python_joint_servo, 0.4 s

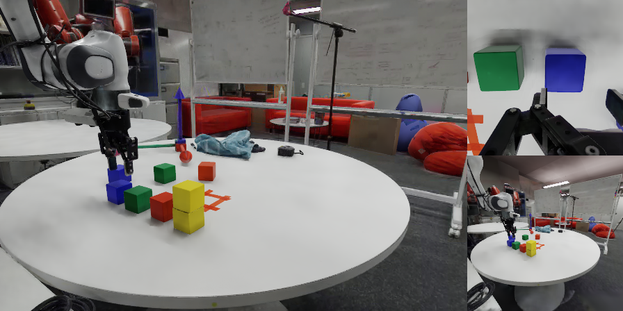R joints 13 7 -1 -148 0 156 11, 440 96 78, 1 0 -100, -1 100 0, 65. Camera 14 -579 322, 79 56 -26, 58 -81 0
arm.servo_j([0.227, 0.115, -0.013, -2.582, 0.003, 2.721, 0.192])
arm.gripper.move(0.065)

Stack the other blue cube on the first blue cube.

arm.servo_j([0.295, 0.205, 0.029, -2.398, -0.011, 2.611, 0.238])
arm.gripper.move(0.072)
